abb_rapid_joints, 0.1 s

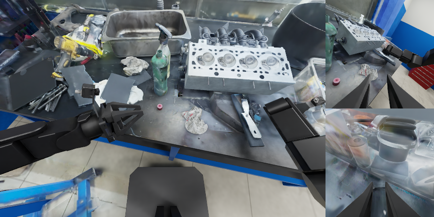R joints -14 35 13 -75 -78 -82 -15, 470 -592 12, 12 -88 -45, -99 -14 0, 21. L joints 24 -64 -66 126 72 -10 7, 383 96 216, 39 -92 -6, -81 -37 45, 29. Torso joints 13. Base. Camera 219 24 515, 50 0 -87, 0 -100 -1
T_ROB_R: MoveAbsJ [-14.1,34.9,12.9,-74.9,-78.0,-81.6,-15.0], vmax, fine, tool0;
T_ROB_R: g_MoveTo 20.8;
T_ROB_L: MoveAbsJ [23.9,-64.3,-65.7,126.4,72.3,-9.6,6.7], vmax, fine, tool0;
T_ROB_L: g_MoveTo 28.6;
Set_torso [13.0];
Set_base [0.0,0.0,0.0];

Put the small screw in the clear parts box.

T_ROB_R: MoveAbsJ [-14.1,35.2,13.1,-76.0,-78.0,-82.8,-14.5], vmax, fine, tool0;
T_ROB_R: g_MoveTo 14.8;
T_ROB_L: g_MoveTo 29.8;
